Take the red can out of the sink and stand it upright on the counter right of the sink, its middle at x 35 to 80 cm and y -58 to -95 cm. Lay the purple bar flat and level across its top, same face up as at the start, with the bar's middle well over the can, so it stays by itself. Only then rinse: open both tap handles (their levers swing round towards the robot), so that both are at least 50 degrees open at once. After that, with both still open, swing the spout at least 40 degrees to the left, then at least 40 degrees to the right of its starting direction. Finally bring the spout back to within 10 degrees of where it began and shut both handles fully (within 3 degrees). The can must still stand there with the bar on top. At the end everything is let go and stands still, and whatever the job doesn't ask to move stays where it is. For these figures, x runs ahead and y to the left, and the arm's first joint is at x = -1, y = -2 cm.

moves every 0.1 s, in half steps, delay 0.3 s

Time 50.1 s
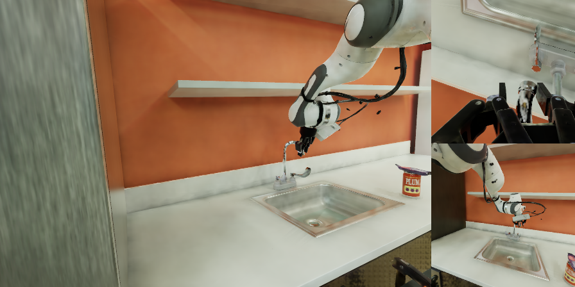C507 R606550510500587550420530448037e603452371

R466504462500514510500
R460500447500524516500
R446500433499530520500
R431500426498534524500
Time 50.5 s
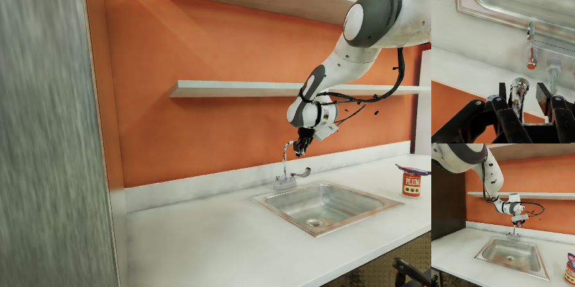C507 R603551510500587550419529449037e602452370

R418500426499536527500
R409500435500534528500
R406500445502532527500
R427500460501522518500
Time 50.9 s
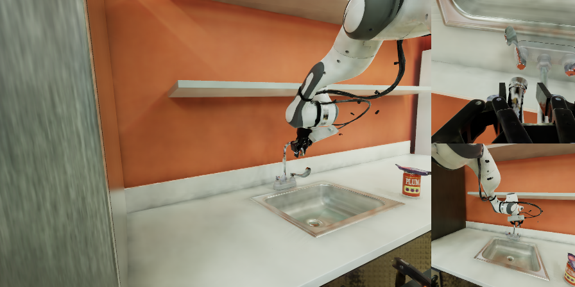C507 R599551504500587549410521462037e600448367

R456498472501512511500
R491494470502506504500
R516492461
R530490450503500500500
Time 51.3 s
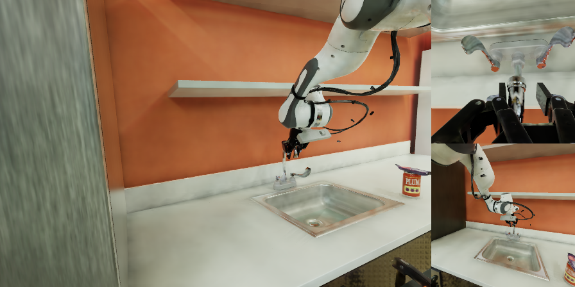C507 R588551498496587549404510475037e596445364

R534486445
R534484448503496497500
R523486459503494497500
R516486464503492497500
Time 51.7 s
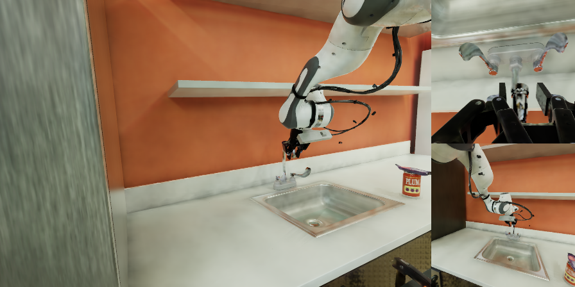C507 R589551495497587549403509477037e596443362

R515488468504492498500
R514490470504492498500
R515490471504492498500
R514490473503492497500
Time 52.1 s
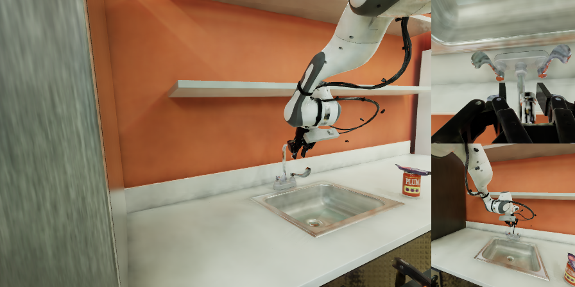C507 R593550490498587548403510477037e598441358

R511490473503492497500
R510490475504494498500
R506490479504494498500
R504492483504496498500
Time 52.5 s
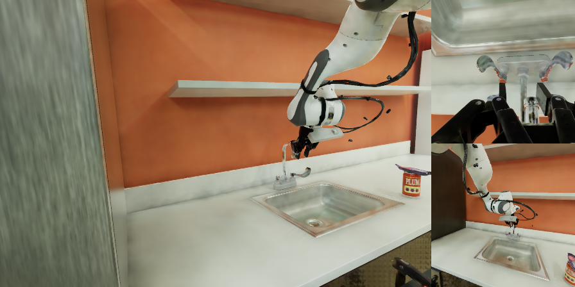C507 R596550488498587548404511474037e599439357

R500492487
R499492489
R500492490
R499494492
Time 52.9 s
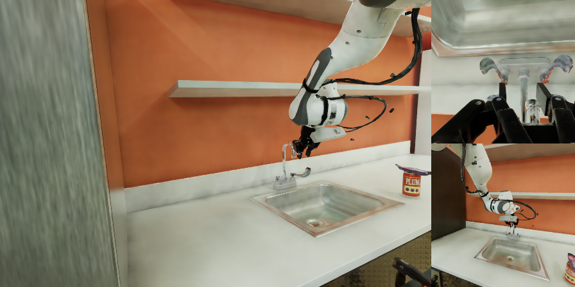C507 R597549486498587549404512474037e599438355

R499494492
R498496493
R498498496
hold
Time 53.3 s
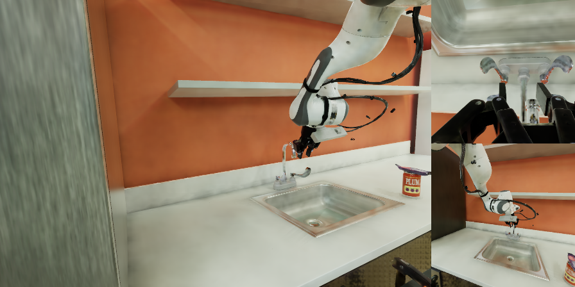C507 R597549486498587549405513473037e599438355

hold
hold
hold
hold
